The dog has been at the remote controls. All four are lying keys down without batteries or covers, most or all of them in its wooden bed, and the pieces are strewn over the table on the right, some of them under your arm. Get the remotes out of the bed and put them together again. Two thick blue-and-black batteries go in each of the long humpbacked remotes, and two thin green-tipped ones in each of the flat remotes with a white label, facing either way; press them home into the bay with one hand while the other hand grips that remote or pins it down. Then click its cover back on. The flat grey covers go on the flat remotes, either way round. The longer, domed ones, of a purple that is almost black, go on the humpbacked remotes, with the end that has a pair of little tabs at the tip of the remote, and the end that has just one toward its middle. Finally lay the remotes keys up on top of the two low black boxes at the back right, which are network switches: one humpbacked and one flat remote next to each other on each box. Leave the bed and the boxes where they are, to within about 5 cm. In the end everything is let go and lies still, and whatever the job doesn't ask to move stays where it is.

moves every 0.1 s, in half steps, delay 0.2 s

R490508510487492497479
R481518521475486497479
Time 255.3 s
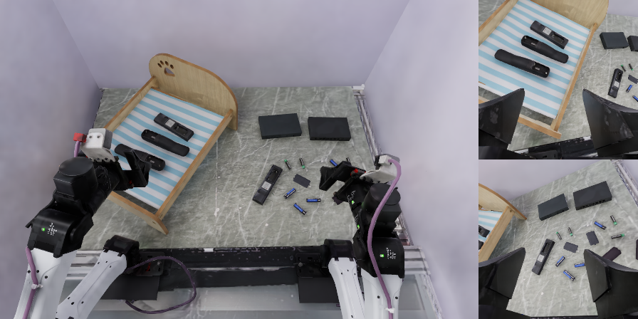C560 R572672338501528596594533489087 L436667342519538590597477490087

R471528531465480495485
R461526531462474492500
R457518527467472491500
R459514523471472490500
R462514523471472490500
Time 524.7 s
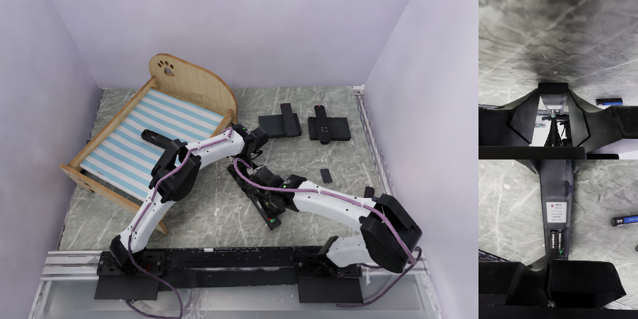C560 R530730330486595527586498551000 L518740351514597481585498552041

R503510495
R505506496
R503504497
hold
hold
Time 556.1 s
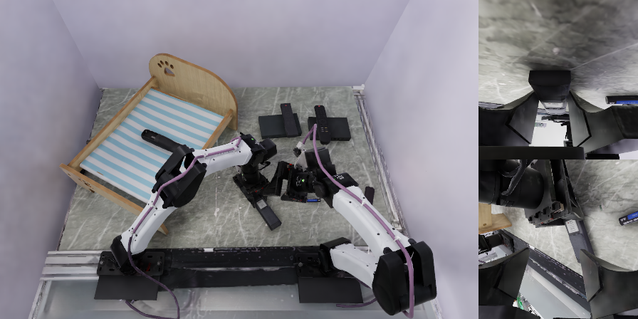C560 R533712339441573534579560507075 L523741342512597479586500552041

R482440525500504564500 L504490499503498497460
R483436527503500564500 L504492499
R484436525503498564500 L506492501
R487438526502494560500 L503462503503496487490
R490438523504492556500 L499432508504494476490
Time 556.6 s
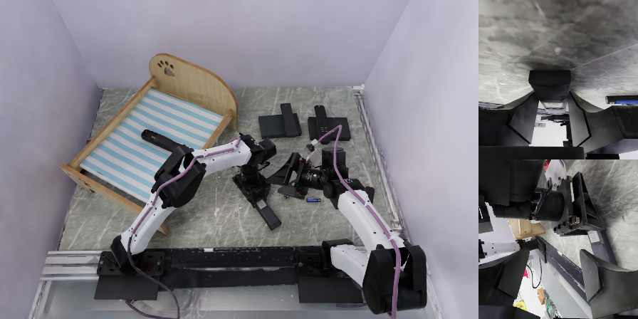C560 R533705345424550540553584496075 L523741342513597480585500553041

R491440520506490549500 L497410513506492469490
R496432524509486552500 L503384523508490455490
R500424528510482554500 L506376533509488444490
R510408541511472552500 L500382536507488438490
R515394544513466551500 L500390536508490437490
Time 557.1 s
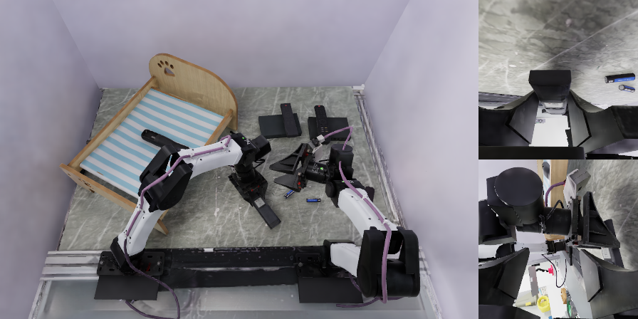C560 R532696352413526541526596494075 L521731341523596484583489555041

R513408526516468536500 L506394533510492433490
R508422509522476521500 L511396532512496432490
R502440490525482508500 L511396532515498429490
R501460489519486505500 L512394537518500429490
R502472493514490502500 L509396537522504428490
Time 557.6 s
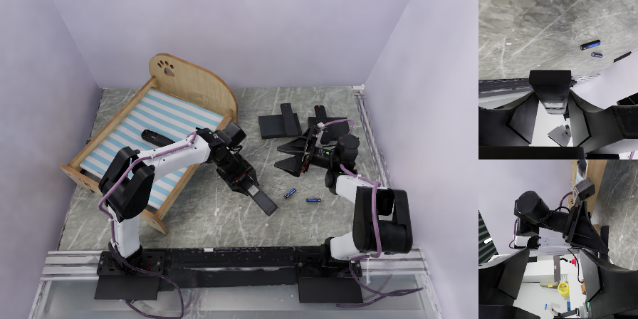C560 R534686360406504533502600493075 L516715345551585492571463560041

R503480497513494500500 L508396535525506429490
R504486499510494500500 L505398535528508429490
R503488500510496500500 L502398534530510429490
R503494500507498499500 L502400534534514431490
L498402532537516431490
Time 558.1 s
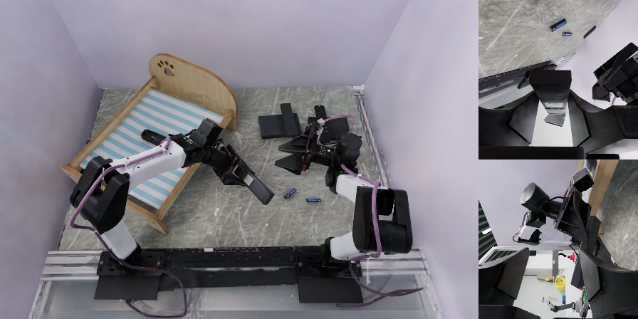C560 R534683359404501529501600499075 L513704349576565501553437557041

R501504502 L494404531541518433490
R501504504 L491408528545520435490
R501504504 L487410526549520437490
R500502503 L485414523554522439490
L481422521557524444490
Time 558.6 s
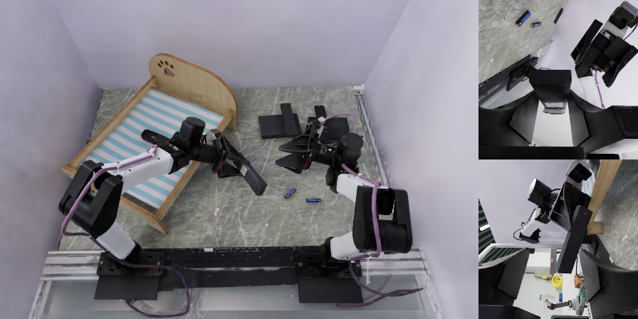C560 R534682358404501527501600501075 L511696353591542507534418546041

L478434520560524447490
R481508479 L477462519558524454490
R466514461 L477492516552522463490
R456520448 L478506510547520470490
R463520450 L482500507538516477490
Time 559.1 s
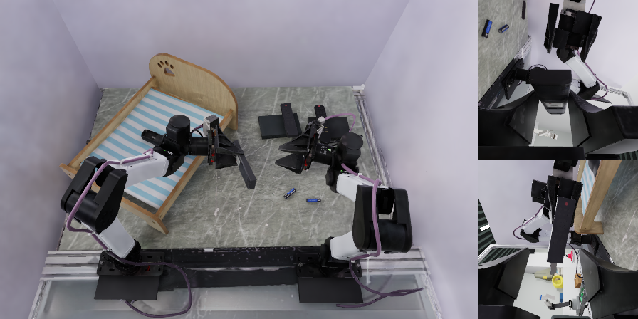C560 R535682359404501528501600501075 L508686357599513506511403521041

R469518461 L487490503532512482490
R475518469 L491484502524510488490
R472518466 L493490503518508491490
R475516466 L492496506513506494490
R479514471 L492498509512504496490
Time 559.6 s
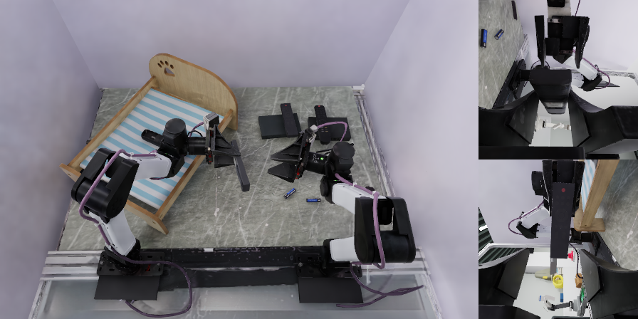C560 R528684351404501527501600500075 L506688358600501500501400505041

R484514474 L493500511507502497490
R484514474 L498498510506500498490
R484514474 L501494507506500498490
R484514474 L504492505
R488514476 L503492503
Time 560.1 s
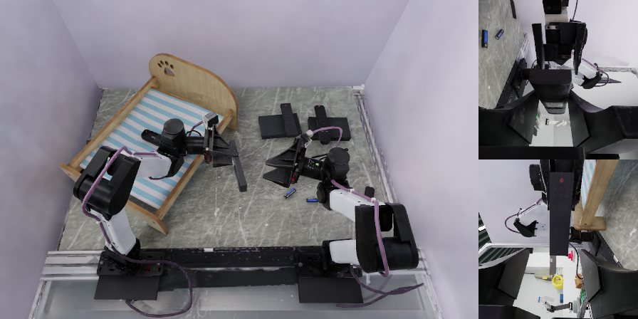C560 R525685348404501528501600500075 L505688358600499498499400502041

R493512482 L503496503
R496510485
R496510485
R496510485
R497510484
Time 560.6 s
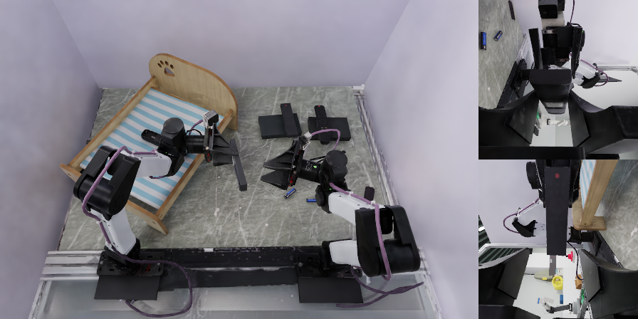C560 R523686347404501528501600500075 L505687358600498498498400501041

R497508487
R499504493
hold
hold
hold
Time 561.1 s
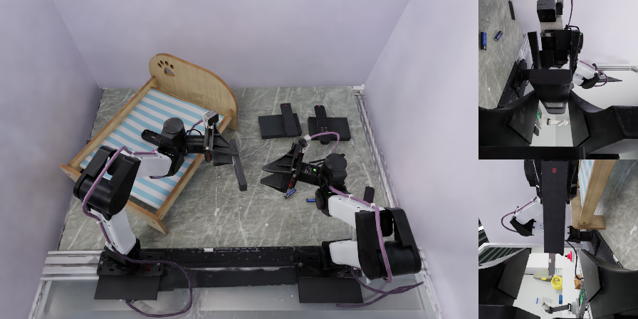C560 R523687345404501528501600500075 L505687358600498498498400500041

hold
R471496505
R440494512
R433492515
R434490533
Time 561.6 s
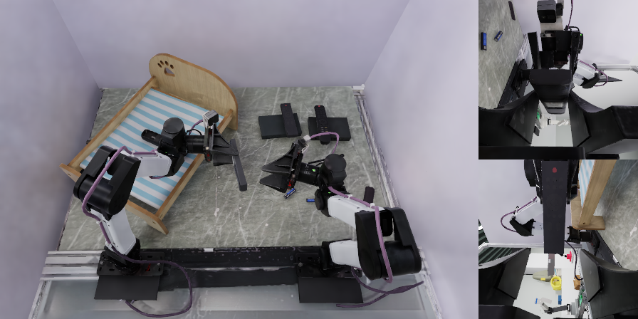C560 R521687344404501528501600501075 L505687358600498498498400500041

R439484549501510502500
R446484548503510503500
R454484542503508503500
R475482536504508502500
R487478528505506503500
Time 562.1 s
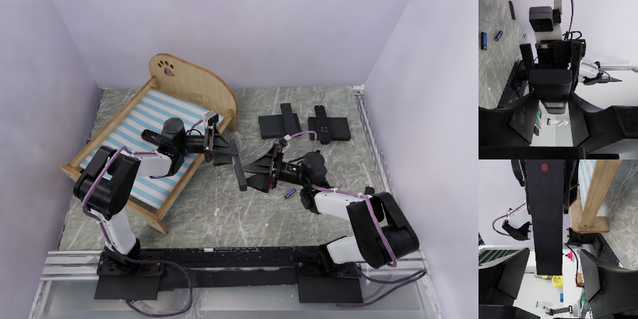C560 R509688345403503525503600499075 L505687358600499498499400500041

R493478523505504503500
R495482519
R495482517504502505460
R495482517504502505460
R496484514503500503460
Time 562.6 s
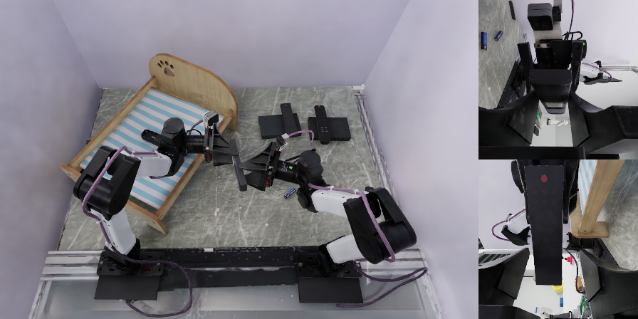C560 R506689347404503528503600499070 L505688358600499498499400501041

R498494510498500501460
R499494508498502501460
R499494506498502501460 L500496497
R499494506 L500496497500502500530
R499494506 L500496497500502500530
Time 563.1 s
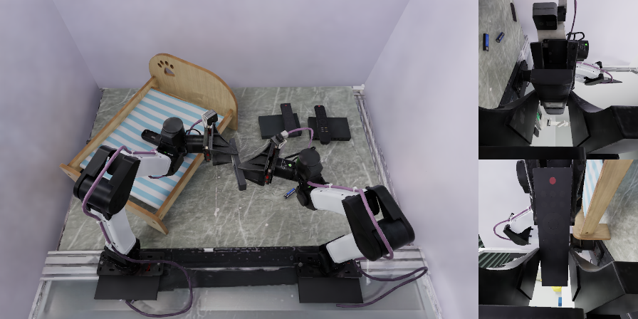C560 R506687349404501528501600501041 L505688359600499499499400501041

R499496506 L502496499500500500529
L502500496
R502506493
R502506493
R502508493
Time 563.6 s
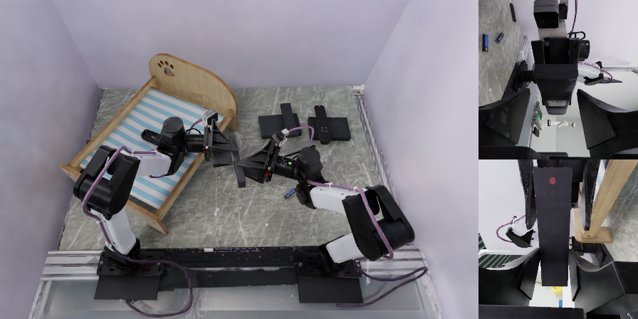C560 R506686350404500530501600501041 L505687359600499499499400500070

R502506493 L469500499
R502506493 L438502499
R502506496 L410502500
R530506486 L414498508511494504500
R558506476 L435494511522488508500
R564506471 L464496503525490508500
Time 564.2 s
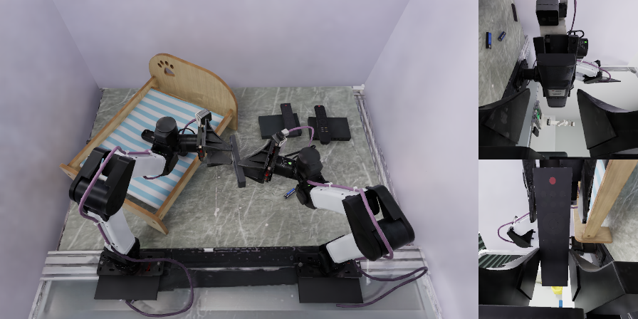C560 R506686350404500530500600501041 L500687360600499500499400501070

R553498506507508492490 L469502507531488513500
R533494538512516483490 L465514520532482518500
R517500540511516481490 L467520526527482517500
R522498562515522477490 L465516530529480520500
R531500577520528474490 L467512532534480524500
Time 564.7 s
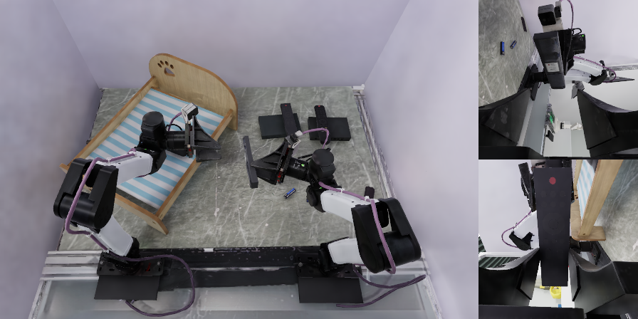C560 R515687350406503534503600501041 L492684361600502506503401486070

R531500570517526476490 L471508528530484522500
R536502576519528472490 L468506531534484524500
R539508577518528468490 L467510532534486526500
R535506569516524472490 L469512528528486526500
R543508576515524467490 L464510529530488527500
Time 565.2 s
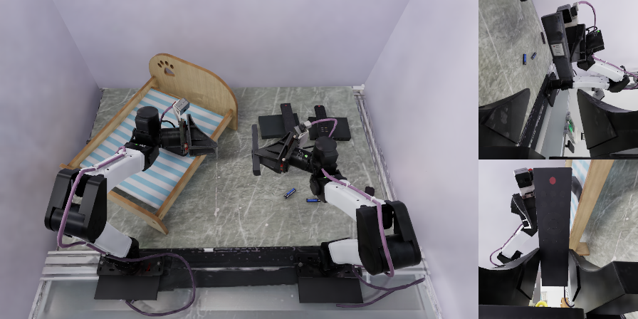C560 R520688362413513548518598506041 L488686366598512518518406470070

R547516578512524464490 L463510527532488531500
R544516570509520467490 L464508526530490527500
R550516572511520463490 L463510524529492530500
R555518571510520461490 L462512523530496535500
R553516565510518464490 L464510522526496533500
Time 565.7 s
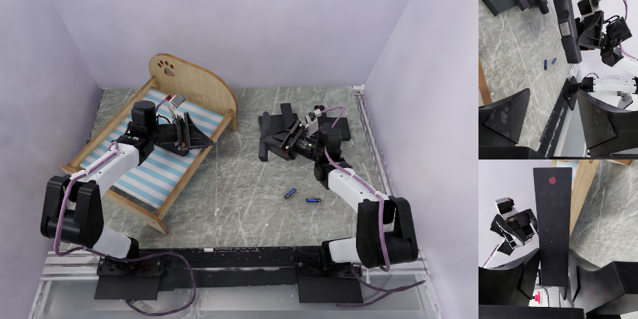C560 R527689374423523560534594508041 L484687370594523526532415458070

R558516566508516462490 L462510523528498534500
R563518565506514459490 L459512520526498536500
R560514562506512462490 L461510519525498534500
R567514561505512458490 L461510519525502534500
R572518558503510456490 L461512519524504537500
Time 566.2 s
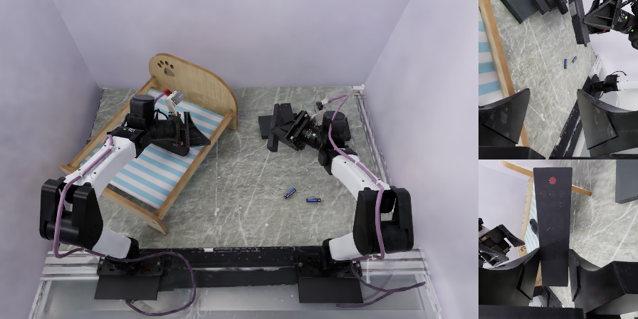C560 R537693387437537568554584506041 L479688374588536532548431446070

R568518553503510459490 L463510517522506534500
R574520554500508459490 L461512519522506536500
R577522551499506457490 L463520517520508538500
R573518549497506458490 L463524517516508536500
R580518549496504457490 L465526518514512537500
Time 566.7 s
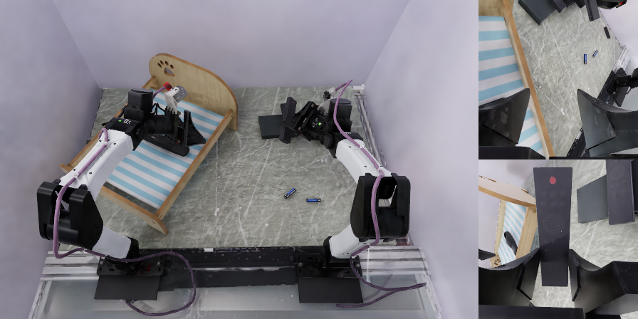C560 R547696396450548572570571501041 L475687376581546536557448437070

R582520544493502457490 L467530516513514538500
R582518542495502458490 L467530514510514538500
R587522538492500458490 L468528511510516538500
R589524531489498458490 L468528511510516538500
R588520532489496460490 L470526511509518537500
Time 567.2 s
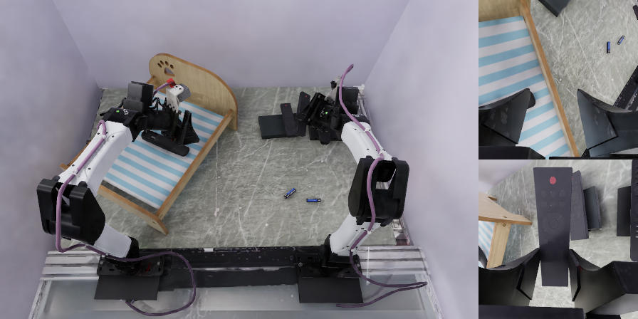C560 R562701406466561571585552496041 L469688380571559538563470428070

R592522528487496459490 L473528509509520537500
R593524523486494460490 L473526509506522536500
R592524521483492460490 L474526506505524535500
R595526519481492461490 L474526506505524535500
R597526515480490462490 L473526504503526536500
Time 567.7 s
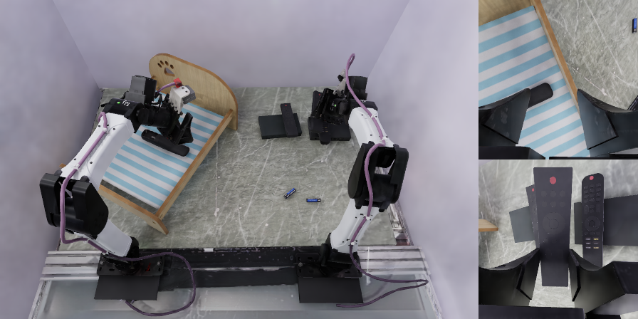C560 R578705413481572566595532493041 L464689382562570537560488421070

R596528510478490464490 L474526503503526536500
R596530505477488465490 L475526504502528534500
R595534503475488466490 L474526503502528534500
R594536499474486467490 L474526503499528534500
R569526493480490475490 L480524501497522525500
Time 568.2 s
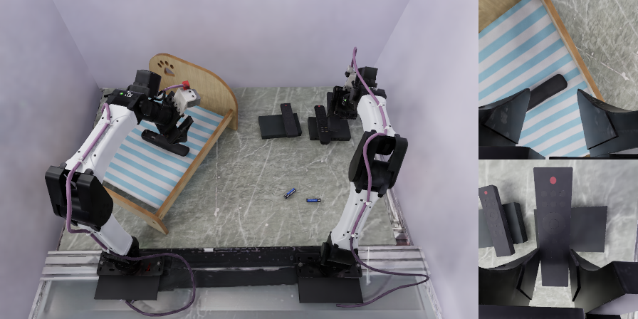C560 R595711419494581558599512494041 L460691384552579533551503414070

R541536487486492483490 L476524502497526528500
R516546485491494489490 L471526503496532534500
R508544491495496494490 L468526505497538541500
R502546493496496495490 L465530505497542544500
R504526502 L463534499492546545500
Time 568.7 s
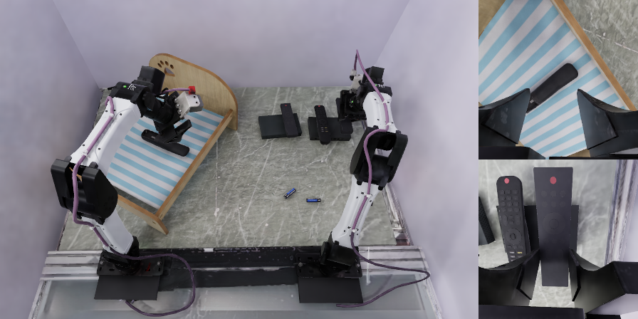C560 R606718418501587550600501497041 L456692386542586528537512408070

R504516505 L459532497490548542500
R504510505 L459530497487550541500
R504512502 L461530496487550541500
R503512500 L459530494484552541500
R502512499 L461532493483552539500
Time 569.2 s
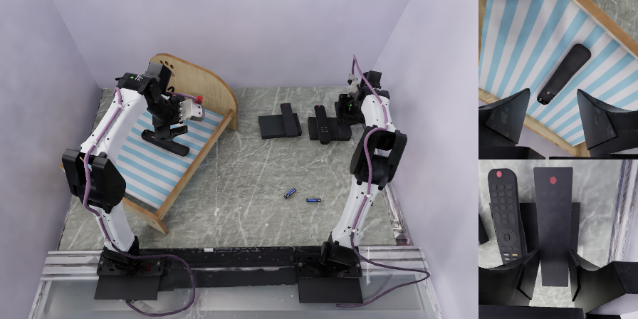C560 R606721418501587549600500497041 L451694388529593521512518402070

R502512499 L461532493482552538500
R500510497 L461534490479554538500
R500506500 L461534490476554534500
L463536489475554533500
L472532487477542526500
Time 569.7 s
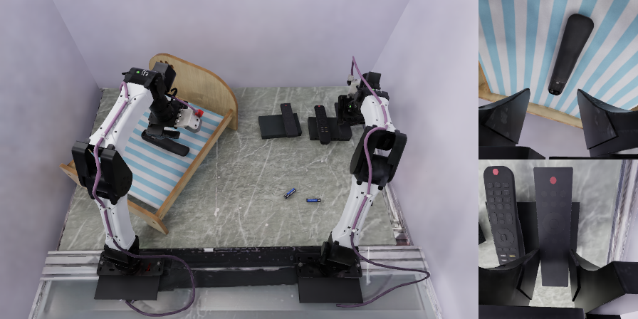C560 R607722418502587549600499498041 L444697391511599511479513403070

L477534485481528518500
L486532486485516510500
L492534486487510506500
L492540483487506506500
L493544485487504506500
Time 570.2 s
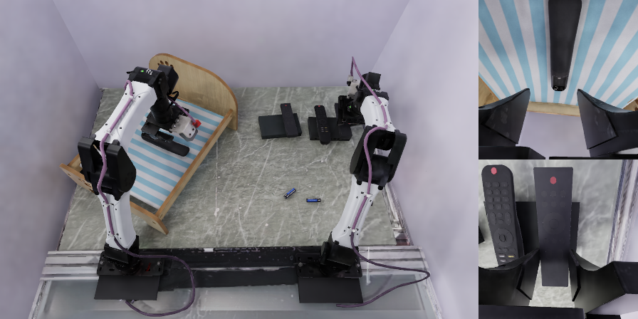C560 R607723418502587549600498498041 L441699391502600505461505408070

L494542487488504504500
L494534489490504503500
L496530488491504502500
L494524487491504502500
L494522487490504503500
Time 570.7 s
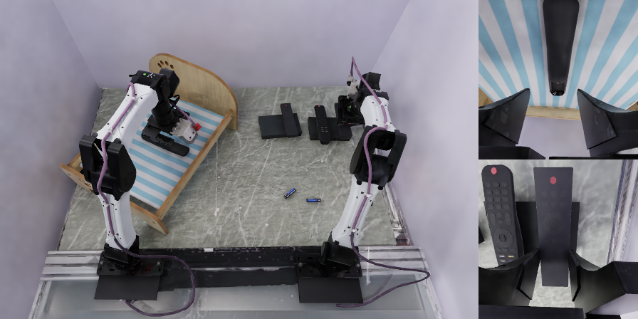C560 R607723418502587549600498498041 L441703391500600503459503409070

L494516487491504502500
L494516487491504502500
L494516487491502502500
L496512488491502502500
L495506491
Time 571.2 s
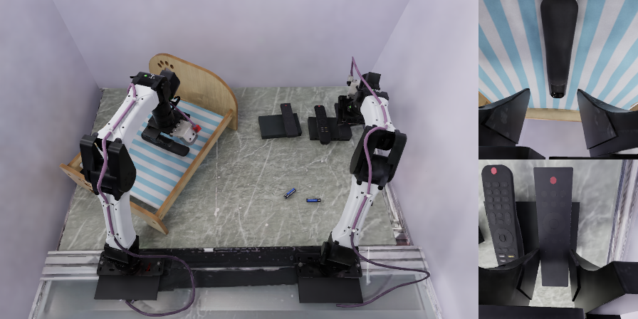C560 R607723418502587549600498498041 L441704391500600503458503409070

L497506493
L498506494
L499506496
L500504497
L502504499
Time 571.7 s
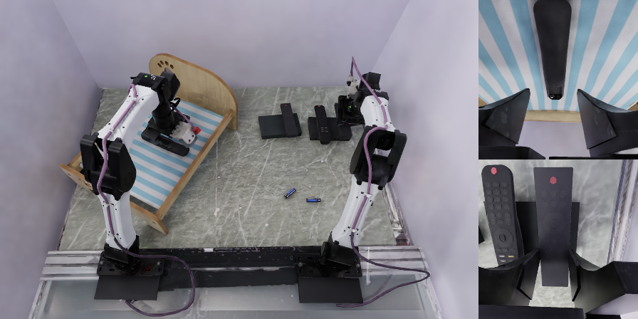C560 R607723418502587549600498498041 L440705389500600500457500410070

hold
hold
hold
hold
hold
